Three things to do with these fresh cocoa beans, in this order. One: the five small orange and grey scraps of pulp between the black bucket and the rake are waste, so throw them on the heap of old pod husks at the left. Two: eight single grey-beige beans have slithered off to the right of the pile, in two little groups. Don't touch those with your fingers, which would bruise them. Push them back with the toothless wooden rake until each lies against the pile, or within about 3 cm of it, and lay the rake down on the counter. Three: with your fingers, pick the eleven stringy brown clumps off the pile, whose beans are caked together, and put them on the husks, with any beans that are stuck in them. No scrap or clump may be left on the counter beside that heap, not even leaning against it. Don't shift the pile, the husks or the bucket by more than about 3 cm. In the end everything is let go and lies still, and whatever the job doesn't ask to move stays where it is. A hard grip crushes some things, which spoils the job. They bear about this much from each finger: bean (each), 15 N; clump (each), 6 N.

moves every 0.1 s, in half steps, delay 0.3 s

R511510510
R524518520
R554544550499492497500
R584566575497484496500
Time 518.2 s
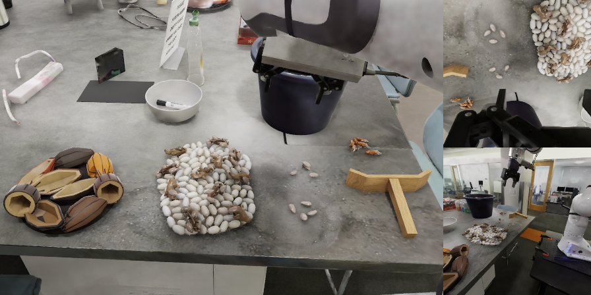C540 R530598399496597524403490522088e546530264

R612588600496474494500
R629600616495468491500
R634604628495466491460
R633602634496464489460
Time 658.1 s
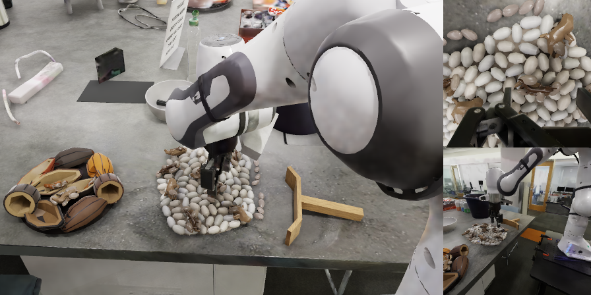C540 R498660405500600501465501406076e541535310

R490550513
R490556511
R492546512
R493534510
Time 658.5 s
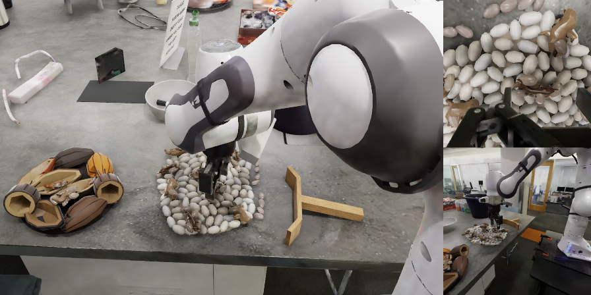C540 R497664405500600500466500406076e540536313

R495520511
R495514511
R497510512
R497510512
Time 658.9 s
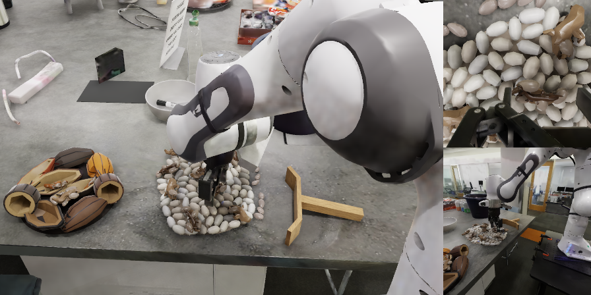C540 R496668405499600500466499406076e540537316

R495510511
R493510510
R496506509
R497502507
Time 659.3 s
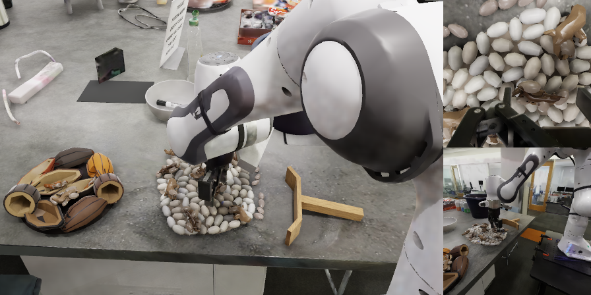C540 R496669405500600500465500406076e540538316

R500500504
hold
hold
R502498496
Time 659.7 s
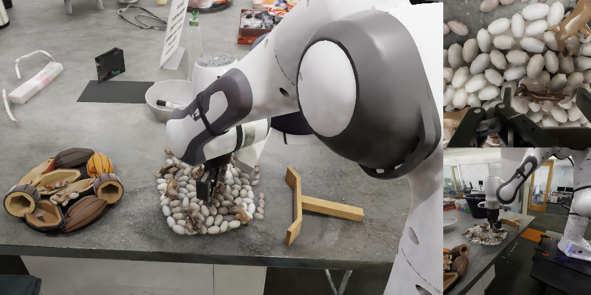C540 R496670406501600500465501406076e540538318

R502498496
R502498496
R502498496
R502498496
R502498496
R502498496
R502498496500498500489
R502498496500498500489
R502498496500498500491
R502498496
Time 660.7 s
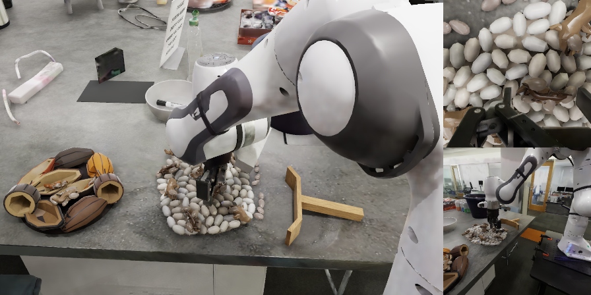C540 R495670406500600500465501406075e540539318

R502498496
R502498496
R502498496
R502498496
R502498496
R502498496
R502490496
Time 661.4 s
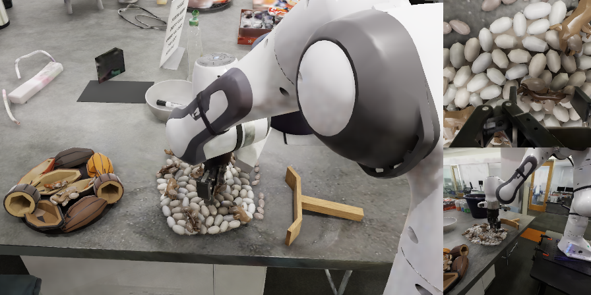C540 R496670406500600500465501406065e540539318

R501482498
R501458498
R498436499
R498424499
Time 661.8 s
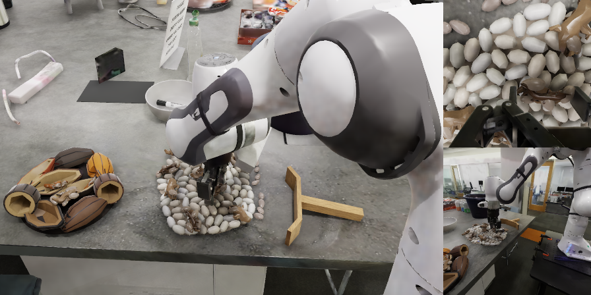C540 R496670406501600501466501406065e540538317

R496420500
R495434502
R496452505497502505500
R496474505496502505500
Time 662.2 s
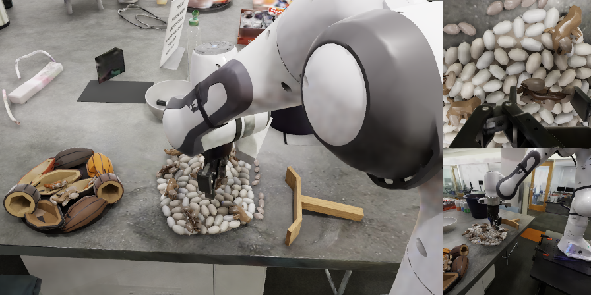C540 R496662406502600501466502406065e540536313

R495488506496504505500
R492496507496504505500
R491498509497504505500
R489498508497504505500
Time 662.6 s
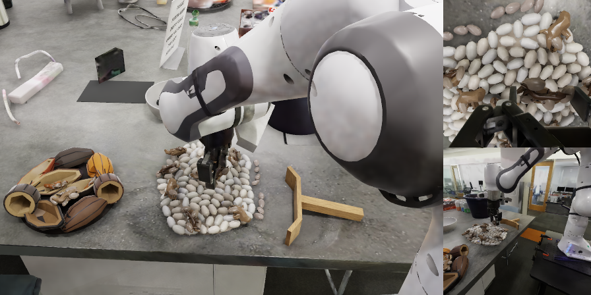C540 R497655405503600502466502406065e540534308

R489498508497504505500
R491498509497502505500
R494500508
R495502506
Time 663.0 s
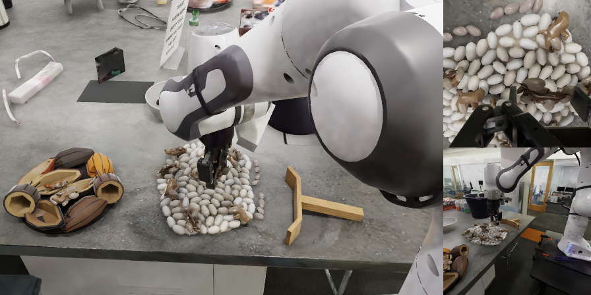C540 R497655405502600501466502406065e540534308

R496506505
R496506503
R497506501
hold
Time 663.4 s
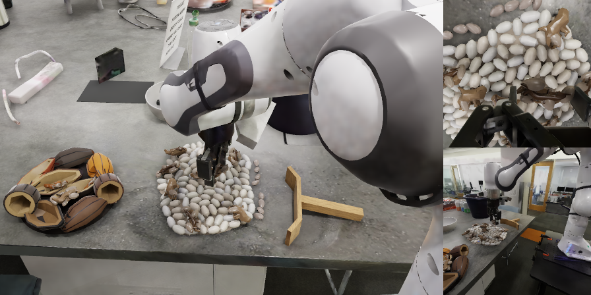C540 R496654406501600501465501406065e540534308

hold
hold
hold
hold
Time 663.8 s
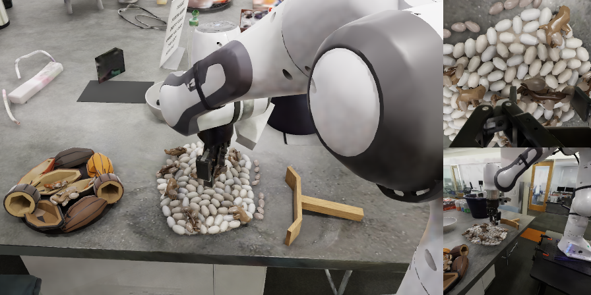C540 R496655406500600500465500406065e540535310

R488494503
R473490505
R431482510502502501500
R396478515504504502500
R350482522505508504500
R321486528506512505500
R307498535506514505500
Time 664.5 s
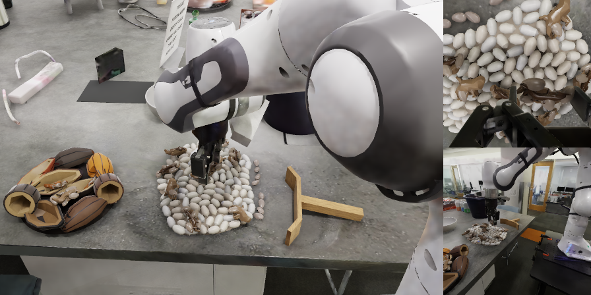C540 R491653407499600501466500406065e539535311

R302506539506514505500
R301514545506514505500
R302516548506514505500
R299516551506516505500
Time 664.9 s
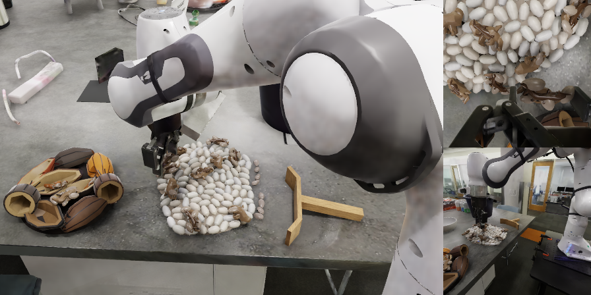C540 R464649409494600504464502407065e534539317

R298516553508516506500
R307516552509516504500
R319518551510514502500
R349524548508514502500
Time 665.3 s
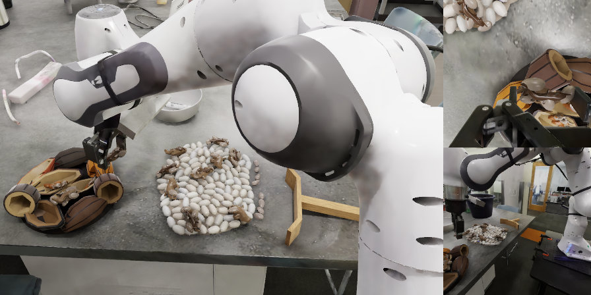C540 R434649413488599507460501409065e524549327

R373528544508512502500
R411542538507512499500
R438552533508510497500
R464562525509508495500
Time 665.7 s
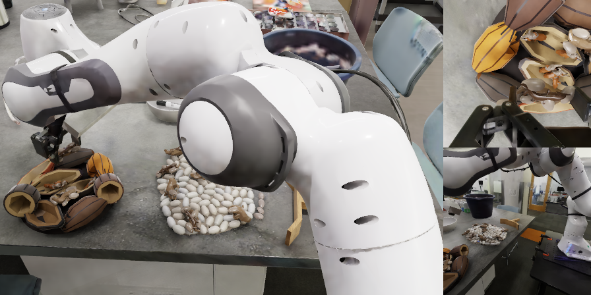C540 R409649416484598509456501410065e511563335

R478568518507506494500
R487562514507506494500
R488554512509506495500
R489534510511506496500
